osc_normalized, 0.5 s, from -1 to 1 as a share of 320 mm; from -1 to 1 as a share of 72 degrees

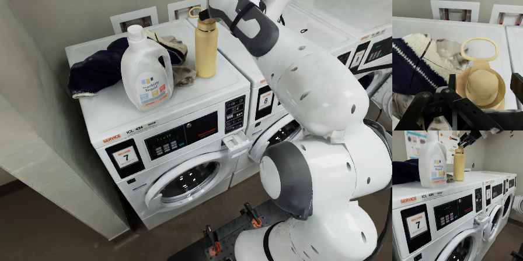R 714 -188 266, 84 9 -53, 11 -99 0, 71. Camera 34 242 641, 53 -29 -80, -48 -87 0

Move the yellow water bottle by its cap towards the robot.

[0.000, 0.000, 0.000, -0.002, -0.002, 0.001, 0.39]
